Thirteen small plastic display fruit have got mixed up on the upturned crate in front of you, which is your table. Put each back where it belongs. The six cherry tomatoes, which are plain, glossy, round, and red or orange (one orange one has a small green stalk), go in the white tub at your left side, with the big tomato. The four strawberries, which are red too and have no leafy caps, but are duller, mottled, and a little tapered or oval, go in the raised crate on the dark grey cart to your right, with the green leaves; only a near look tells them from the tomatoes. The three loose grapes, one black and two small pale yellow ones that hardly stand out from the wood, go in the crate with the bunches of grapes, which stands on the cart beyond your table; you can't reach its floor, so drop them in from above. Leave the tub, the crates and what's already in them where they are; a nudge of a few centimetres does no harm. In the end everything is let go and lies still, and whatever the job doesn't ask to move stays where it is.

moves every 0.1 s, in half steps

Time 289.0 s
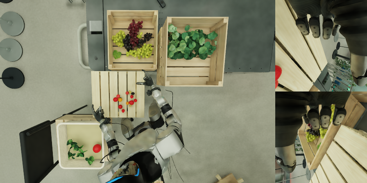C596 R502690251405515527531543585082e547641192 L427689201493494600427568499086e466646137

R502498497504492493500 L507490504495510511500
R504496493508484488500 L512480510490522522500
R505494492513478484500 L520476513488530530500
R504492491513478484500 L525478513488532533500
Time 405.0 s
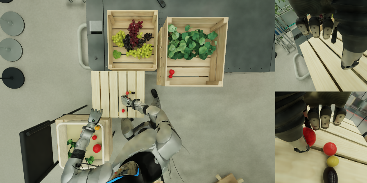C596 R477719210501600500400501501032e523644201 L430687188495599488535513593053e425612142

R500500500500500500471
R499500497500500500471
R501500498500500500471
R501484498
R500466500
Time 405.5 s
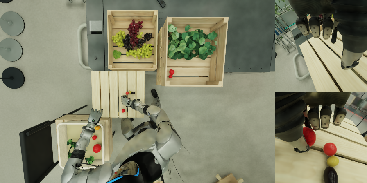C596 R478718210502600500400502502032e525643202 L430687188495599488535513593053e425612142

R493436496
R488414490
R482434484497496505490
R484466487
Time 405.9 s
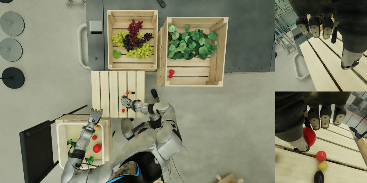C596 R477708210502600500400502501032e534641208 L430687188495599488535513593053e425612142

R492490495
R496496500
R496496500
R496498502
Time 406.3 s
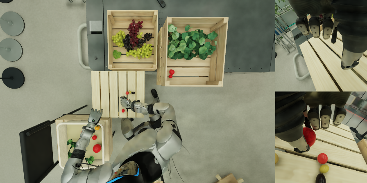C596 R477707209502600499400502501032e534641208 L430687188495599488535513593053e425612142

R498498503
R498498503
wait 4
R519494519501504498490
R539486539499506497490
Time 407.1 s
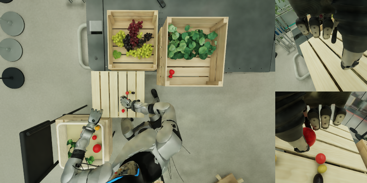C596 R478706212502600500400502501032e535640209 L430687188495599488535513593053e425612142

R551478550499508497490
R551476547498510496490
R547470542498510496490
R548466543496512495490
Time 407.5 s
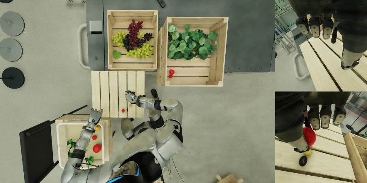C596 R486702220504600502400504505032e543636214 L430687188495599488535513593053e425612142

R548464543496512495490
R548462543498512496490
R548460543499512494490
R548460543499512494490
